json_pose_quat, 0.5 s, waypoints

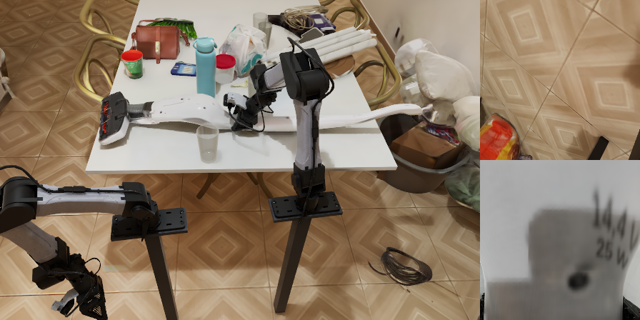R 384 -74 24, 20 56 -80, 98 -17 13, 61. L -120 405 -247, -45 -36 -82, 80 24 -55, 94. Camera -647 102 907, 68 -13 -72, -16 -99 3
{"right": {"position": [0.384, -0.074, 0.024], "rotation": [0.153, -0.715, -0.624, -0.276], "gripper": 0.061}, "left": {"position": [-0.120, 0.405, -0.247], "rotation": [0.089, -0.544, -0.783, 0.289], "gripper": 0.094}}

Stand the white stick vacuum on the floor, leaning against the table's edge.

{"right": {"position": [0.400, -0.027, 0.112], "rotation": [0.230, -0.598, -0.639, -0.426], "gripper": 0.019}}
